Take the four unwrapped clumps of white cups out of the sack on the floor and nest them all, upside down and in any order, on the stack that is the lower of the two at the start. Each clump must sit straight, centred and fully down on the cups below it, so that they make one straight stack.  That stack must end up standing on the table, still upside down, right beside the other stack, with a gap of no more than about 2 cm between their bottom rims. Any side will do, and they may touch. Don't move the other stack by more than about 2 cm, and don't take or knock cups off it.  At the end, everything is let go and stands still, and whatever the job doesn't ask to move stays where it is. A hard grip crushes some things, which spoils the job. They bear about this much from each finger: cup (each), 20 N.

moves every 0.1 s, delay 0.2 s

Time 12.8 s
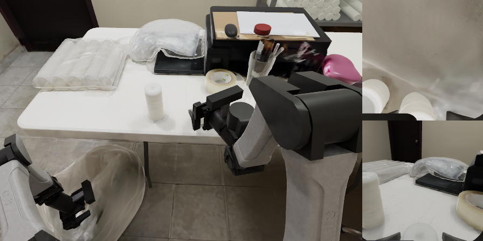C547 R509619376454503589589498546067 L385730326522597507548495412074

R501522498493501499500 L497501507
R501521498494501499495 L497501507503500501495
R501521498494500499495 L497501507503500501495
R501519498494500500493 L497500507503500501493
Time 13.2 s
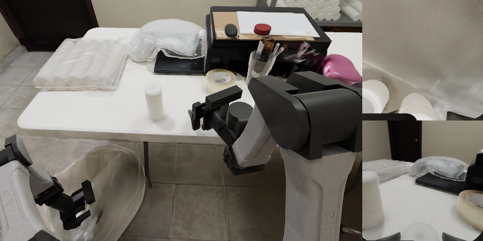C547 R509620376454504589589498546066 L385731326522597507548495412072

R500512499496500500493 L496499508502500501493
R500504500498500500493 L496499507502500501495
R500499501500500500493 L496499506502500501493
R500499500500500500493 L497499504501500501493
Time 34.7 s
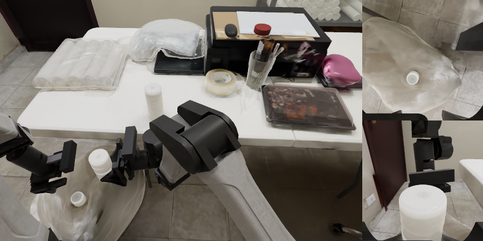C547 R436645332401508493493501600051 L390666334520597510520506402064

L480529523510497502505
L476535526511497503500
L481528520509497502500
L484528519509498502500
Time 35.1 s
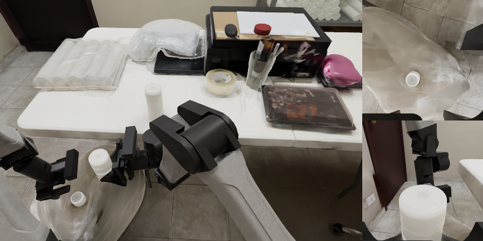C547 R436645332401508493493501600051 L386677335520597513522509403069

L484529522509499502500
L481536526510499502500
L484528520508499501500
L487530516507499500500
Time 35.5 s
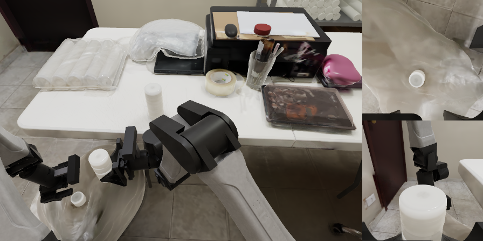C547 R436645332401508493493501600051 L383688338518597518524513404069

L489532515507500500500
L489538516507500501500
L493531511506500500500
L495527508505500500500
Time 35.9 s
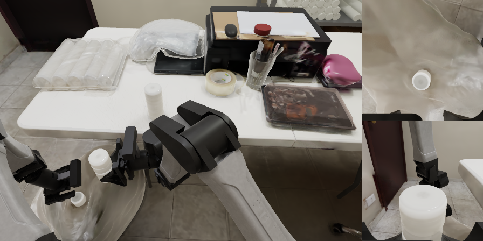C547 R436645332401508493493501600051 L379699341516596521525517405069

L494521509505500500500
L492520512505500501500
L494518510505501501500
L496516507504501500500
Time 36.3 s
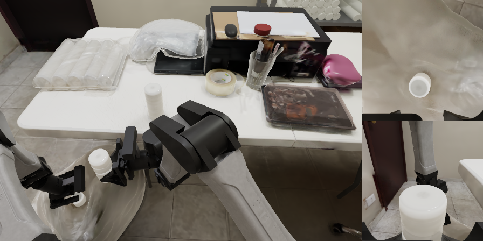C547 R436645332401508493493501600051 L379708342516596522525518405069

L498514505504501500500
L497512506504500499500
L497511506504500499500
L497511507504500500500
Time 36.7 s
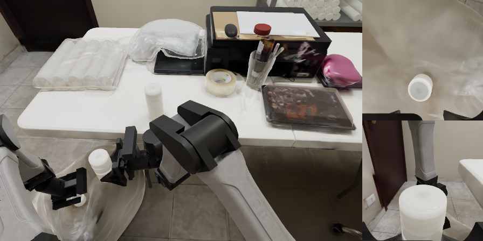C547 R436645332401508493493501600051 L379712342516596523524518405069

L497511506503500500500
L498509505503500499500
L498507504
L499505503
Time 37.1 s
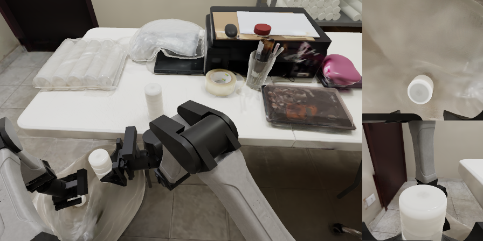C547 R436645332401508493493501600051 L378715343516596524524519405069

L499504502
L499504502
L499504503
L499504502
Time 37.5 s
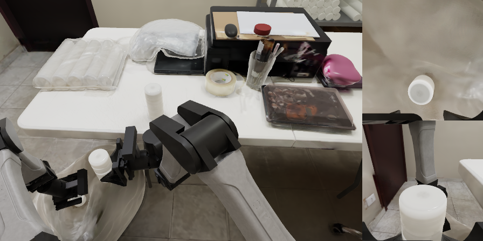C547 R436645332401508493493501600051 L378715343516596524525520405069

L499502501
hold
hold
hold
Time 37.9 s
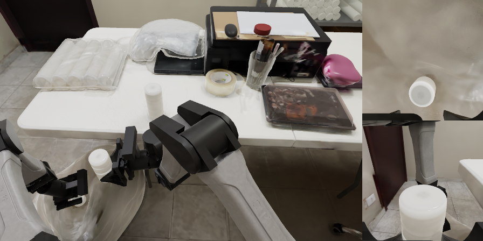C547 R436645332401508493493501600051 L378716344517595526525521405069

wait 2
L501503500
L502506500
L502508501
L503510501
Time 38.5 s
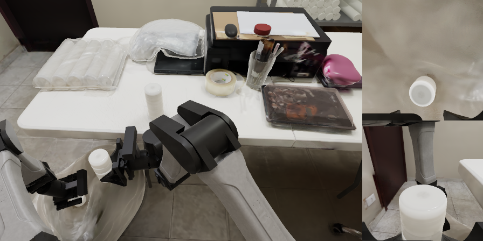C547 R436645332401508493493501600051 L378716344517595526525522406069

L503510501
L503510501
L503509501
L503509502
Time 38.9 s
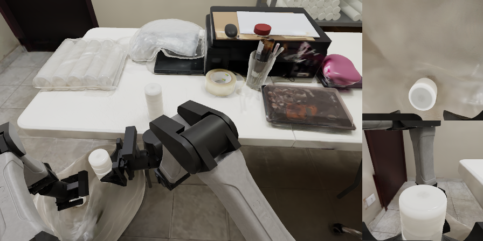C547 R436645332401508493493501600051 L378719345517595527524522406069

L503508501
L503508502
L503508502
L503507503
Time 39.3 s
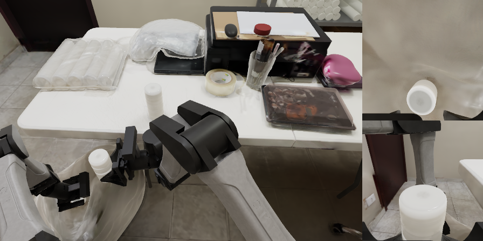C547 R436645332401508493493501600051 L378722345517595527524522406069

L504507503
L504507503
L503507503
L503507503
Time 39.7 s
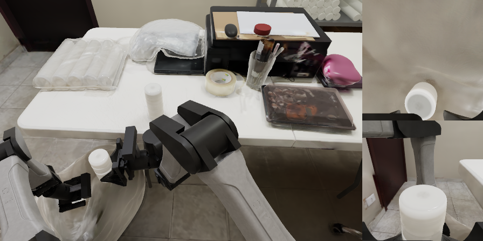C547 R436644332401508493493501600051 L378724345517595527524522406069

L503507504
L504506504
L504507505
L504507504499499501500
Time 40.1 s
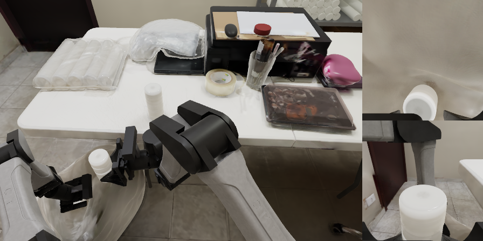C547 R436644332401508493493501600051 L378727346517595527524523406069

L504506504
L503503502
L501501503
L500499503
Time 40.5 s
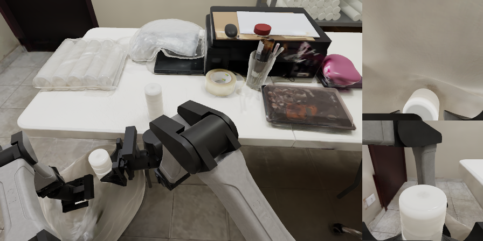C547 R436644332401508493493501600051 L379729346517595527523523405069

L500499503
L502498499495498500500
L503497495492498499500
L503497495492499498500
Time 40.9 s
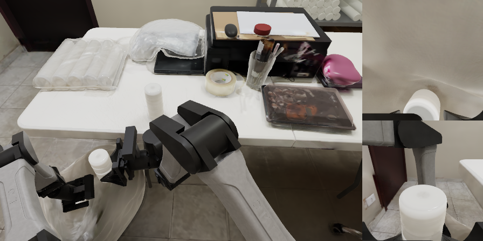C547 R436644332401508493493501600051 L379729347516595527523523406069

L503496492490499498495
L504495491489499497495
L504495491490499498500
L505495490489499497496
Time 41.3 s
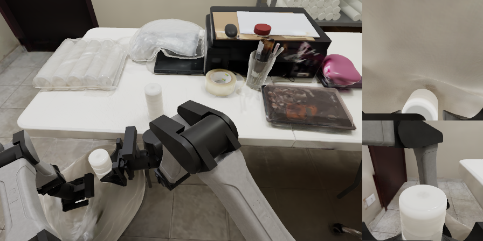C547 R436644332401508493493501600051 L379729346517596522524518404064

L506495488488499497494
L505494490490499497500
L506495487488499497496
L507495485487499496495
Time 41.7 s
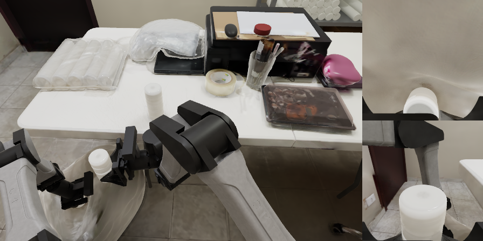C547 R436644332401508493493501600051 L379728345519597515524511403056

L506495488489499497500
L506497490492499498500
L508499489493499498500
L507499491494499498500
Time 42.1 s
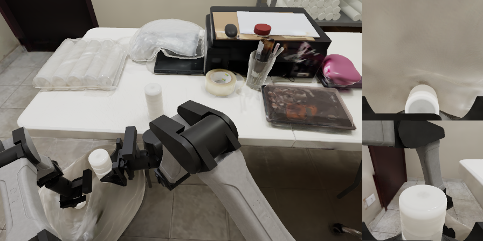C547 R436644332401508493493501600051 L379727344521597509524504403052

L506499493495499499500
L504499495496499500500
L504499496497499500500
L504499496
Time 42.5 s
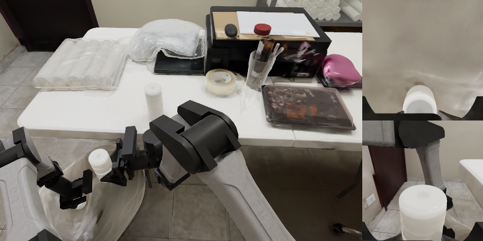C547 R436644332401508493493501600051 L380727342522597506524501403052

L503499497
L503500497
L502499497
L501499498
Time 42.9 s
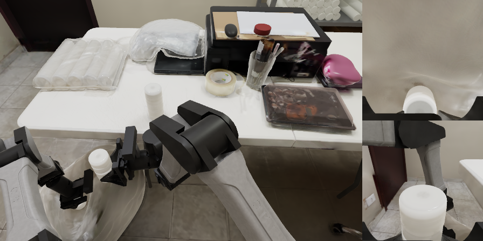C547 R436644332401508493493501600051 L380727342522597505525499403052

hold
hold
hold
hold
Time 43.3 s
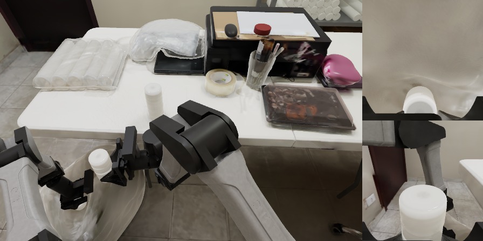C547 R436644332401508493493501600051 L381727341522597504525498403052

L498499502
L498499502
L498499502
L498499502501500500522
L498499502501500500522
